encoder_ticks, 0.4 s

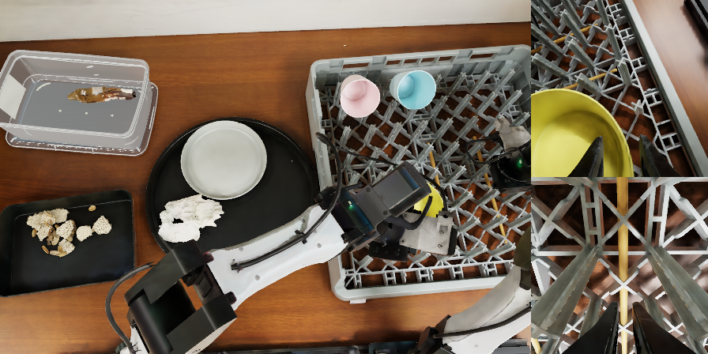R joints -32 115 83 -59 0 -34, 316 -445 63, 0 0 -100, 4 -100 0, 12. L joints -60 115 88 -26 19 40, 202 -230 142, -3 -67 -74, -96 23 -17, 28. Camera 32 28 894, 36 -1 -93, -4 -100 -1
1680,3353,2994,1376,2048,1658,12,1363,3351,3045,1758,2267,2498,28

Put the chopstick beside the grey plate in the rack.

1681,3350,3023,1345,2047,1665,13,1365,3346,3064,1732,2268,2499,28
